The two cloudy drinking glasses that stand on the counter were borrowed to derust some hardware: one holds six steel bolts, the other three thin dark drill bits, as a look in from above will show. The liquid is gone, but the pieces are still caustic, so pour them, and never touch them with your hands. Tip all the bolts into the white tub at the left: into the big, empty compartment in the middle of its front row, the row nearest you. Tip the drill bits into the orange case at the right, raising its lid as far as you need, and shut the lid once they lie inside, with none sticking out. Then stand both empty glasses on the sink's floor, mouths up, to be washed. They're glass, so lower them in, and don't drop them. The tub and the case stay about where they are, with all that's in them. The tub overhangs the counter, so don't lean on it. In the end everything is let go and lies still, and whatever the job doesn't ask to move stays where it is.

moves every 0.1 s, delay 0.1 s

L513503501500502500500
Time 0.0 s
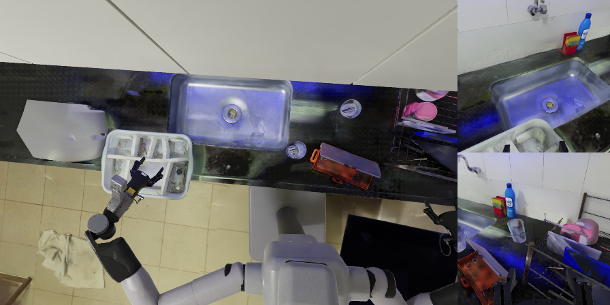C598 R635762213461526589592500540071e625791099 L398764235539560570588499452071e408741117

L526506502500504500500
L545510503501507500500
L556512504501509499500
L566515503501511499500
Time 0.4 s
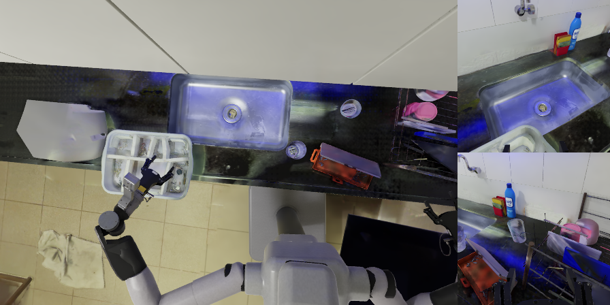C598 R635762213461526589592500540071e625791099 L407766237542559569586500448071e409742116

L569516504501511500500
L571516504501512500500
L572515504501512499500
L572516504501512499500
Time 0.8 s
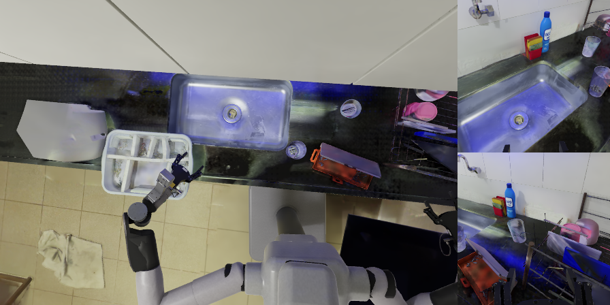C598 R635762213461526589592500540071e625791099 L437773239553558562576500435071e408743117

L572516504501512499500
L572516502501512499500
L572518501500512499500
L572521498500512499500
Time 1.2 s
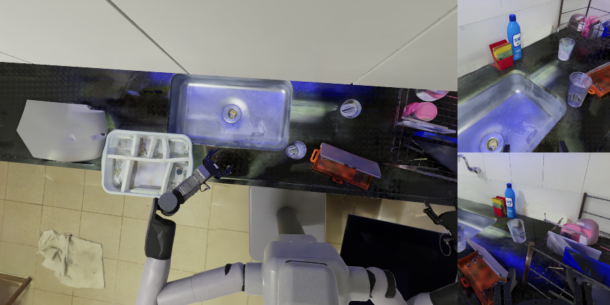C598 R635762213461526589592500540071e625791099 L464779242562556554565501424071e405746126

L571522496500512499500
L571524493500512498500
L570525491500512498500
L562527492499510499500
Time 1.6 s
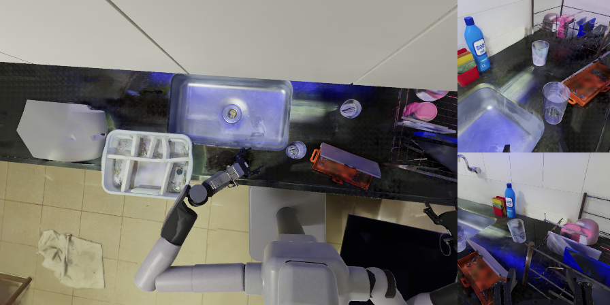C598 R635762213461526589592500540071e625791099 L492788241570555545553501415071e403750142

L555526495499508499500
L538524498500505499500
L523521501
L509513502
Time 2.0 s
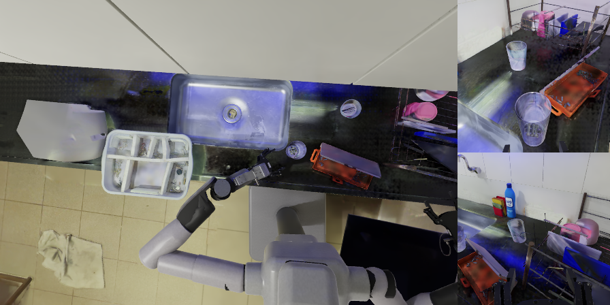C598 R635762213461526589592500540071e625791099 L510797241575554539546501411071e404755156

L503505500
hold
hold
L509507506
L518513510
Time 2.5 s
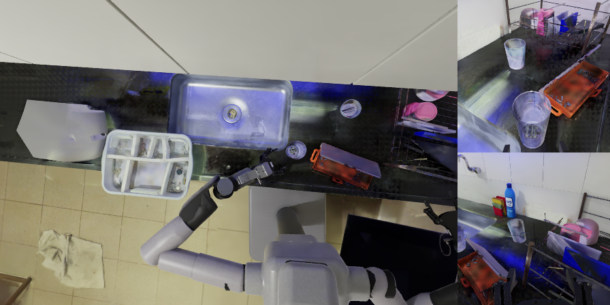C598 R635762213461526589592500540071e625791099 L512799241575554538545500411071e405757158

L525518510
L525520511
L522517509
L518513507
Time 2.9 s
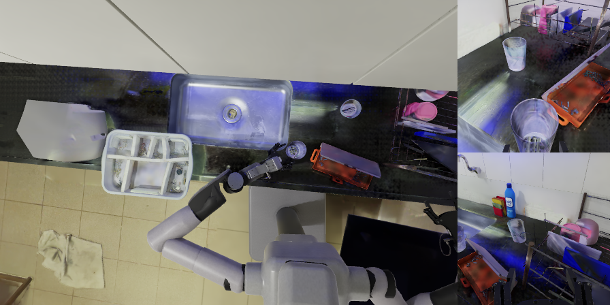C598 R635762213461526589592500540071e625791099 L521806246575554539546501411071e409762169

L515511506
L513511506
L508507503499501500460
L503503501499500500460
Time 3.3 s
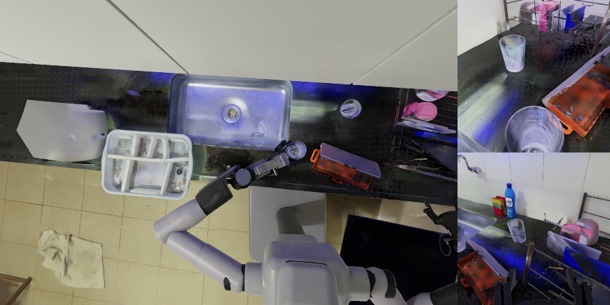C598 R635762213461526589592500540071e625791099 L527810249575554538545500411068e412765175

L500501500500500501460
L500501500500500501460
L500501500500500500460
hold
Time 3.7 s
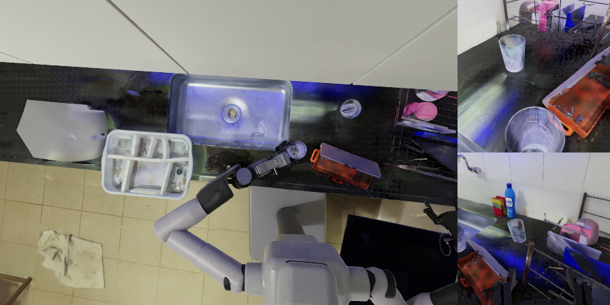C598 R635762213461526589592500540071e625791099 L527810249575554538545500411065e412766175

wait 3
L499489500
L498477500
L486464502502498501490
L475456505505496501490
L461454508506494502490
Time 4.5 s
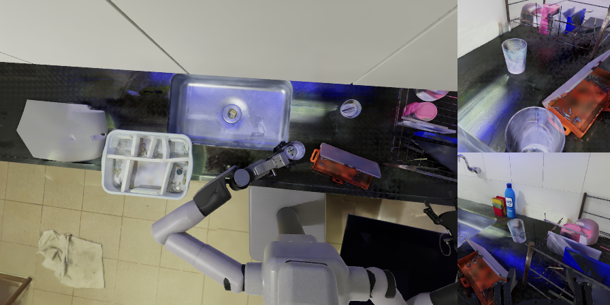C598 R635762213461526589592500540071e625791099 L523803248573556539547500412065e410762172

L453454508506494502490
L445457509508493503490
L441462508508492504490
L436472506508492505490
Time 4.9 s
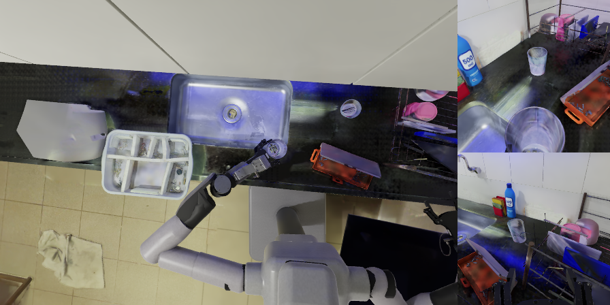C598 R635762213461526589592500540071e625791099 L504788251567556549554508416065e405755158

L433477506509493506490
L430482505509493506490
L429483506509492506490
L428485505508492507490
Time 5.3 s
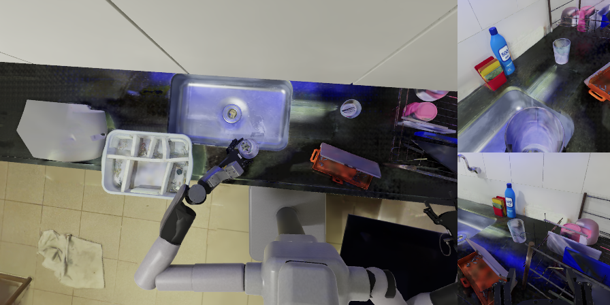C598 R635762213461526589592500540071e625791099 L481782251559555559559520422065e403749141

L429484504508493508490
L428486502509494510490
L428488500510496511490
L428493496510498513490
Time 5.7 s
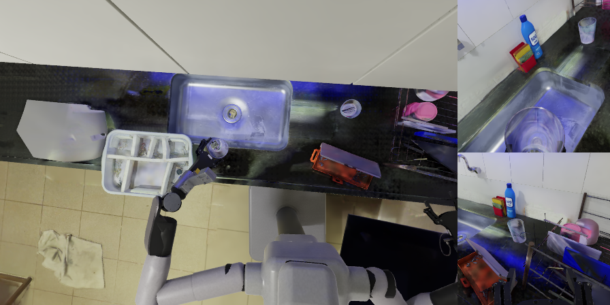C598 R635762213461526589592500540071e625791099 L449777252546555570561538431065e406745125

L428497493511499515490
L430501489512502517490
L430504486512504520490
L430506484512504521490
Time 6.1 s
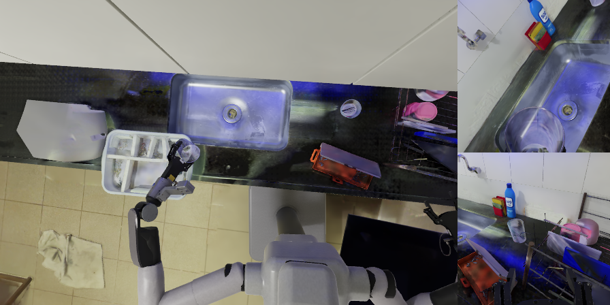C598 R635762213461526589592500540071e625791099 L422777248535552578547562437065e409743116

L430506483513505521490
L430507483512505522490
L430506483511504523490
L437502485510503521490
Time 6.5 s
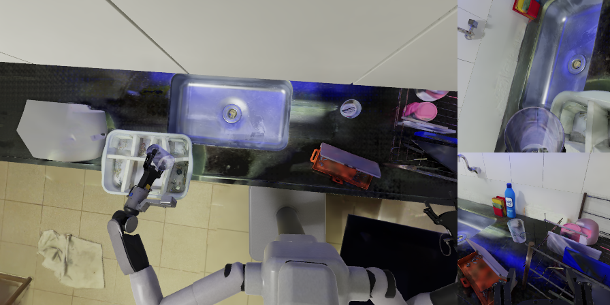C598 R635762213461526589592500540071e625791099 L394782241526549583517582446065e410742113

L444501487509503519490
L460499492507502514490
L471498495505501509490
L487496500504501504490
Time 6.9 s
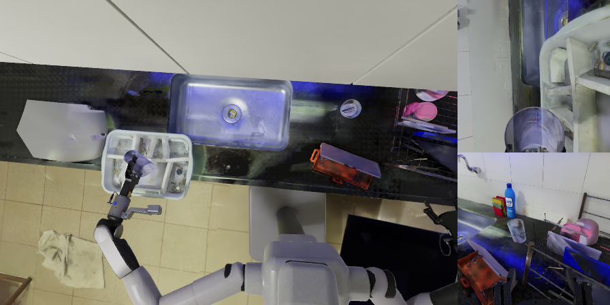C598 R635762213461526589592500540071e625791099 L375784235517548586494588453065e409744114

L496495502
L501494502
L501494502
L501495502
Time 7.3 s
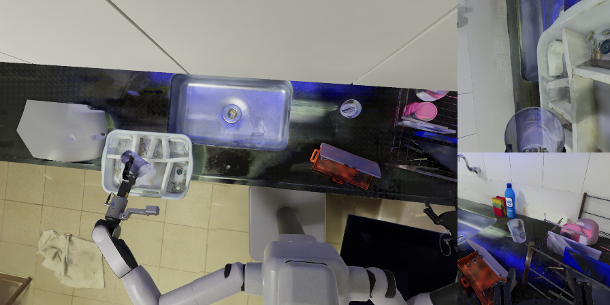C598 R635762213461526589592500540071e625791099 L372784235516547587491588454065e409745115

L501495502
L501496501
L501497501
L501498501
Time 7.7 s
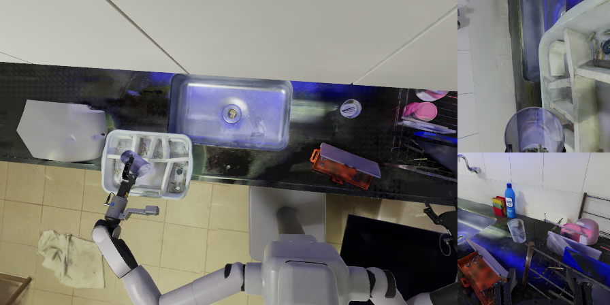C598 R635762213461526589592500540071e625791099 L372783235516546587491589455065e409745115

hold
hold
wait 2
L498501500500505508490
L497503501499509515490
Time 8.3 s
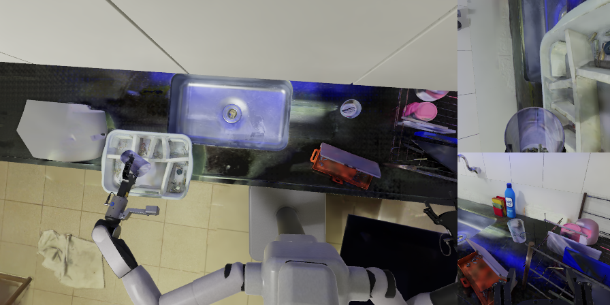C598 R635762213461526589592500540071e625791099 L372783235516546587488589456065e409746116

L496503502499512518490
L496503503500514520490
L495503503500515521490
L496503503501515520490
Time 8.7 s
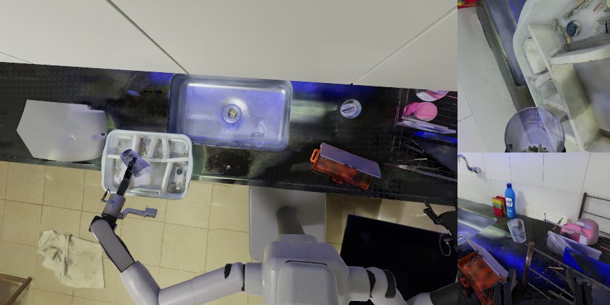C598 R635762213461526589592500540071e625791099 L371786235519553583456580459065e407748119

L498502502503514518490
L500502501504513516490
L501502500506512514490e500493501
L502503499507511514490e501491498
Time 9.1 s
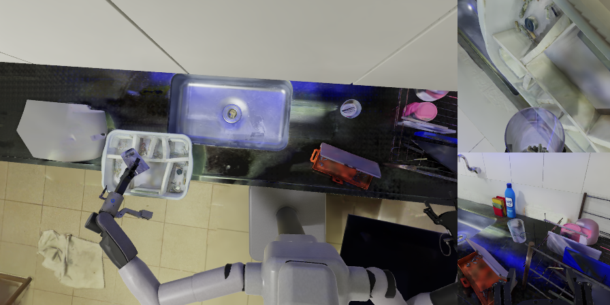C598 R635762213461526589592500540071e625791099 L371786236522554582430566475065e406750123

L501508495505510515490
L502507494506510514490
L503505495507510514490
L502505495507509514490
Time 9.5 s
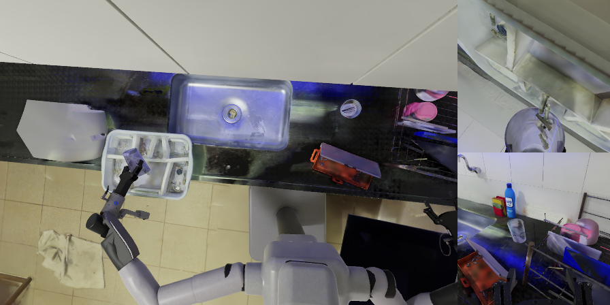C598 R635762213461526589592500540071e625791099 L372787235524549584414552494065e406748121

L502503494509508511490
L501502492510506509490
L500501492509504508490
L501499493510504507490
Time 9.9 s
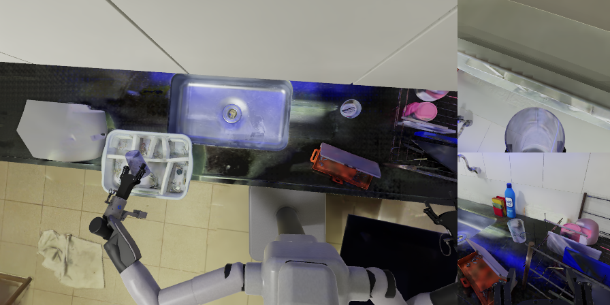C598 R635762213461526589592500540071e625791099 L373787233526541587408537510065e407748119

L501501496506502504490
L499503497
hold
hold
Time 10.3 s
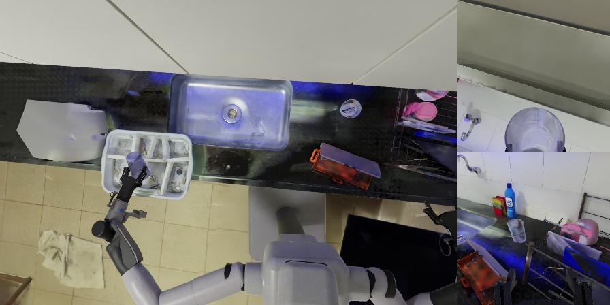C598 R635762213461526589592500540071e625791099 L374786232527536589406532515065e408748116

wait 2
L501497501496496492490
L504493502493492484490
L508488504491489477490
L510487504489487473490
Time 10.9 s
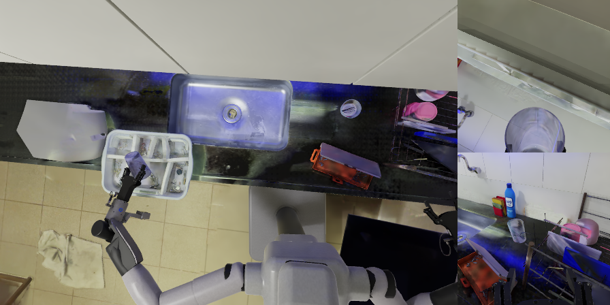C598 R635762213461526589592500540071e625791099 L374785233525538589412548504065e408748116

L511485505489486473490
L511484504490485473490
L512485505490485473490
L512488505490485473490e502482497
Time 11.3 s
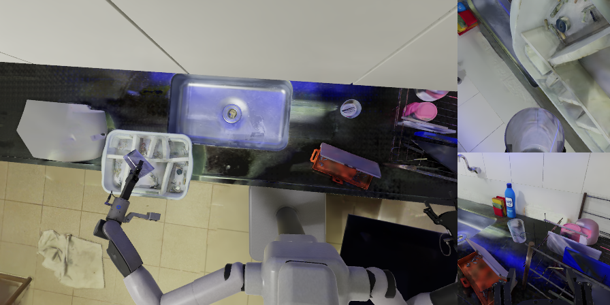C598 R635762213461526589592500540071e625791099 L378780235522541588437575481065e409749114

L520494516490482472490e503476498
L526503526488479472490
L538509537489477470490
L544511542491477471490
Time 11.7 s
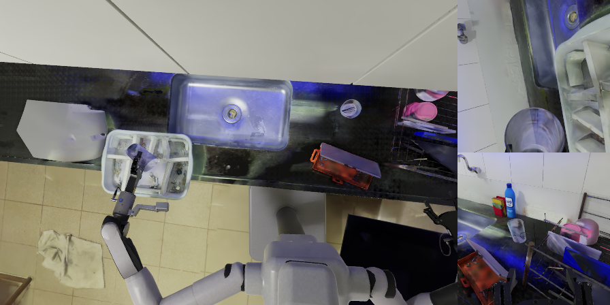C598 R635762213461526589592500540071e625791099 L383775241515543589480589460065e410743113

L547511544493478472490
L546508545495477473490
L546507545496477473490
L546504546498476473490
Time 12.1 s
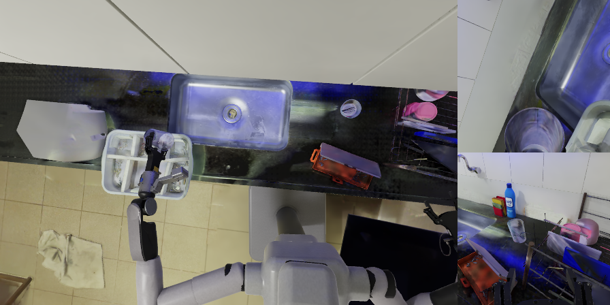C598 R635762213461526589592500540071e625791099 L399780261498550587542579455065e407744123

L545503547500476473490
L545502547501476474490
L542509547502476474490
L539513546503476475490
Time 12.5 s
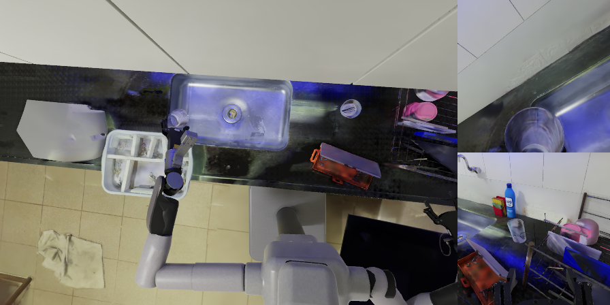C598 R635762213461526589592500540071e625791099 L414782279486553584583553481065e403751145

L523511529502485486490
L518526526502486488490
L512542531504479482490
L515561531504480482490
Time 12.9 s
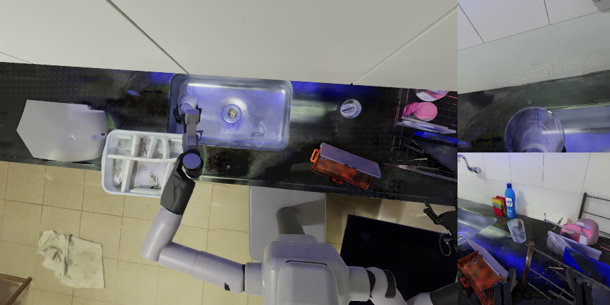C598 R635762213461526589592500540071e625791099 L423789292476554581595529509065e407757165

L509566526504482485490
L503569521503484487490
L503569520503485488490
L500564515502489492490
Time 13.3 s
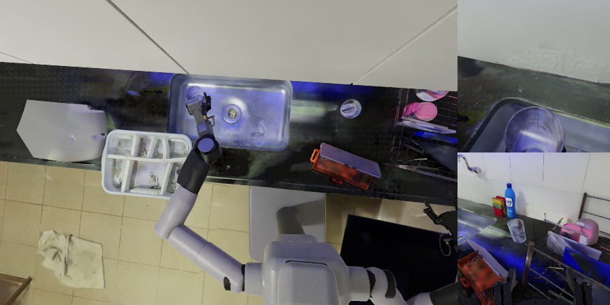C598 R635762213461526589592500540071e625791099 L426814303468554578594506534065e415767179

L500560510501494496490
L498551506
L498547503
L498533501
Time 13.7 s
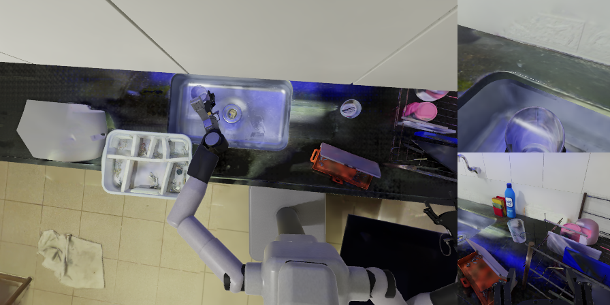C598 R635762213461526589592500540071e625791099 L425835307466555576591499541065e422777185

L499523500
L500516501
L500516500
L500510500
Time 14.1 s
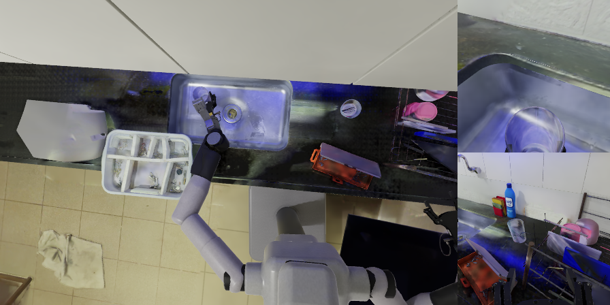C598 R635762213461526589592500540071e625791099 L425844308465555576591500542065e425780186

L500504500
L501503499
L501503499
L501503499
L501503499
L501502499
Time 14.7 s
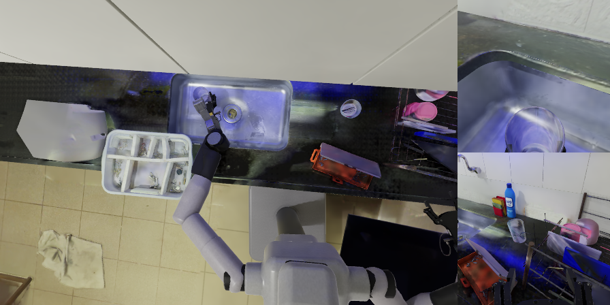C598 R635762213461526589592500540071e625791099 L425845308465554576591500542065e426781187

L500502499
L500502499
L500502499
L500502499
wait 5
L500502500499500500514
L500502500499500500507
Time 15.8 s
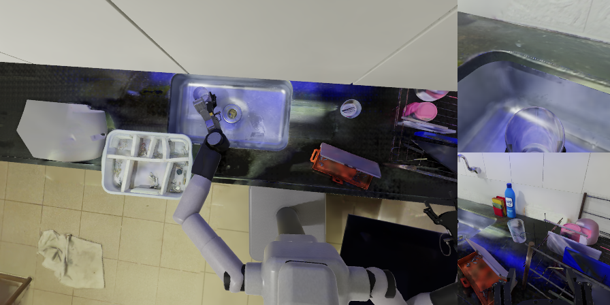C598 R635762213461526589592500540071e625791099 L425845308465554577591500542065e426781187

L500502499500500500506
L500497501
L500497501
L499497501
